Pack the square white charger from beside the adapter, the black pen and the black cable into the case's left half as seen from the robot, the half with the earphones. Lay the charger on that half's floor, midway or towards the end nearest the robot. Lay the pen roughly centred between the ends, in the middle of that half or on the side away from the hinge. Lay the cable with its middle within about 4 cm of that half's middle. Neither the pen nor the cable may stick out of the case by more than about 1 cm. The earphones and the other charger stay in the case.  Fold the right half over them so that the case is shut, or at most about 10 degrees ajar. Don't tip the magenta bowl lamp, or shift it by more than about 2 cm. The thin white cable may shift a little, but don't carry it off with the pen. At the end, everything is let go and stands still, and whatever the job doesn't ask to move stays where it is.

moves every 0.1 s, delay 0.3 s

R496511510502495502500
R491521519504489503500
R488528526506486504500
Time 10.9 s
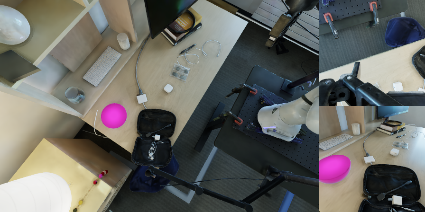C577 R603621335496592462427472438087e685557274

R487534531507484503500
R486536533507483504500
R487534532507483504500
R487534533507482504500
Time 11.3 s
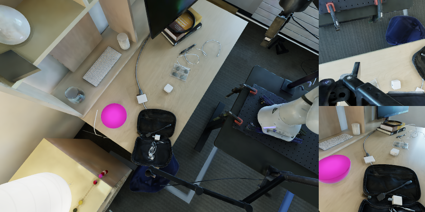C577 R601627341496594466435472429087e683556276

R487534534508482504500
R487532532507483504500
R487533532507482504500
R486533533508482504500
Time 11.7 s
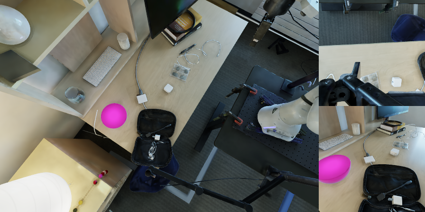C577 R596637350497596471449474418087e678554282

R487532533508483504500
R487532533508482504500
R486533534508482504500
R487532533508483504500
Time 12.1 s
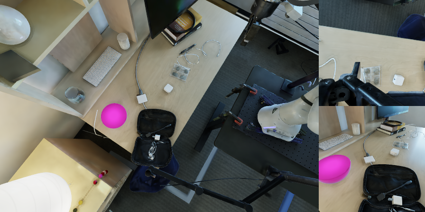C577 R592647358497597477465477409087e672553287

R486533533508482504500
R486534534508482504500
R486532532507483504500
R485533533507483504500
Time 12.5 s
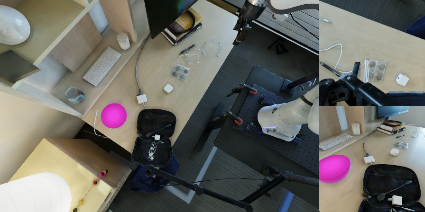C577 R588657367495598483482482403087e665553292

R483533533507482505500
R482530532507483506500
R481531532507483506500
R480531534507482506500
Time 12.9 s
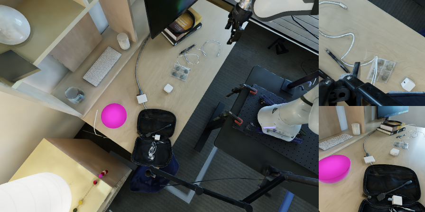C577 R585667376495599490500490401087e657553297

R481528532506484506500
R481530533506483506500
R480531535507482506500
R483527532507484505500
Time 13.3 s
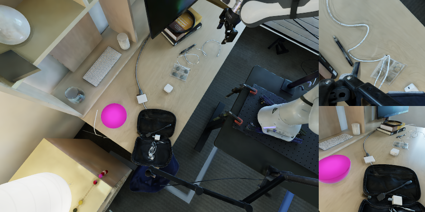C577 R581677384491599495518496402087e649555302

R484529533506487504493
R484530535506489503493
R482533537506489503494
R485525530504492502500
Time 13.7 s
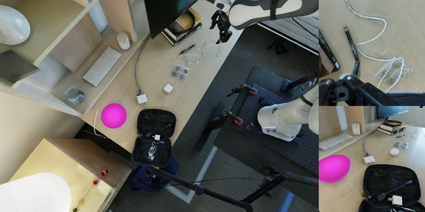C577 R577686391487599498534503406086e639559307

R484528529504493502490
R483529531504493502490
R482532533505492502490
R485528529504493502500
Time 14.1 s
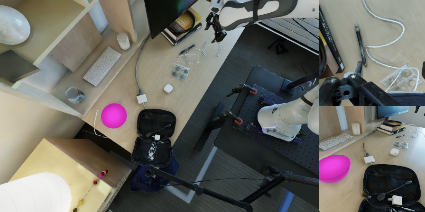C577 R574695398486599501543507410080e631564313

R485526527504494502489
R486522525504495502489
R486519523504495503492
R487515521503496503500
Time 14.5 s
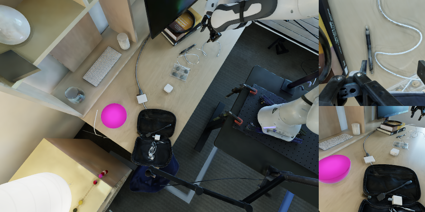C577 R571704404486599503549510413068e625570318

R489513518503496503500
R490510516502497503500
R491508515502498503500
R491506514502498503500
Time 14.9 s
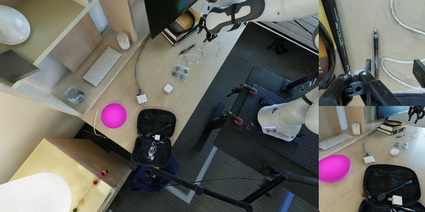C577 R569710408485599505553512416059e621574322

R491506513502498503500
R491506513502498502500
R492505511502499502500
R493502510502499502500
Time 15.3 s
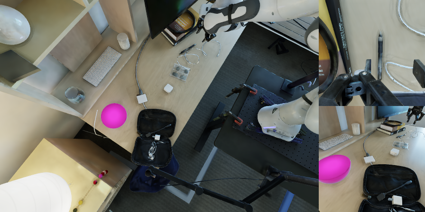C577 R568712410485599505555513418059e620576325

R493501508502499503500
R494499507501500503500
R494498507
R495498507
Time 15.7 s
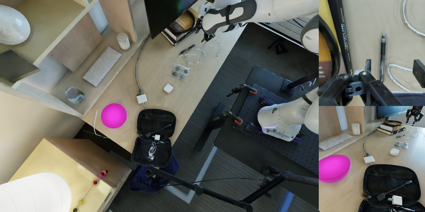C577 R567714411485599506556513418059e619578326

R496498506
R497500504
R498500501
R499501500
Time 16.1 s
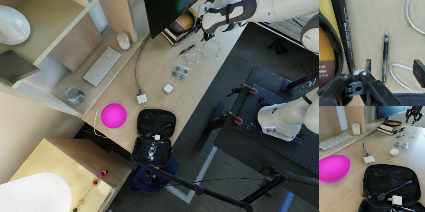C577 R566713413483598506556515418059e619578326

hold
hold
hold
hold
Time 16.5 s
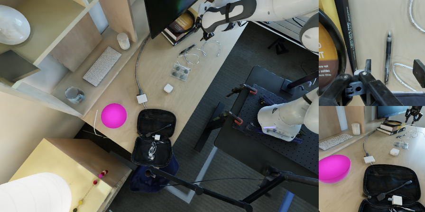C577 R566714413482598507555515418059e619579327

R500509501499500499484
R500519502498500498484
R499528503497501497471
R499534503496501497481
R497537504496501498483
R495538503497502499489
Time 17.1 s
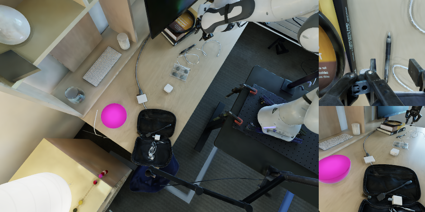C577 R566717413484598506556514418043e618581328

R494536503
R494531504
R494526504
R495516504
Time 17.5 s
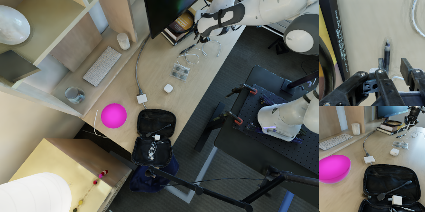C577 R565728414485599503555511417027e614588332

R496513503
R496510503
R497510502
R497510502
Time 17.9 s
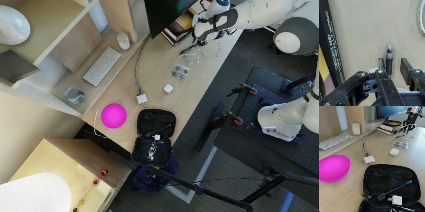C577 R564735414486599503555510417027e612593335

R497510502
R497510502
R497509502
R498506502
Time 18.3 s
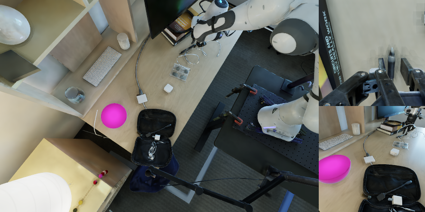C577 R564738414485599503555510417027e612595336

R499505501
R499505501
R500505500
R500505500
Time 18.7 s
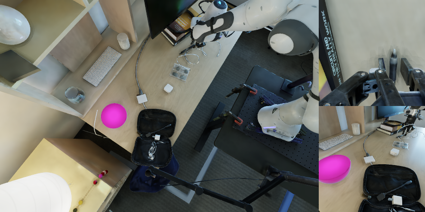C577 R563739415485599503554511417027e611596337

R500505500
R500505500
R500505500
R500504500
R499503500
R500503500500499499474
R500503500500499499474
R500503500500499499477
R500502500500499499486
R500502499500500499492
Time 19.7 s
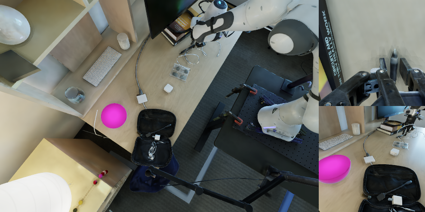C577 R563739415485599503555511417014e611596337

R500502499500500499492
R501502499500500499492
R501502499
R501502499
R501502499
R501502499
R499495502
R497487504
R497478505
R497469506
R499457503
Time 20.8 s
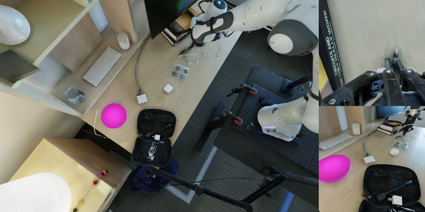C577 R562739415485599503555511417009e611596337

R501447499
R502438494
R504433489
R505425482497502498492
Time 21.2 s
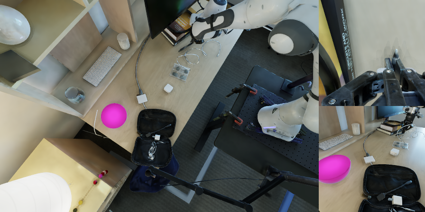C577 R560733419484599505556513418009e612594335

R506419476497503498492
R504417466497503498492
R507438467497503498492
R506441461497503498492
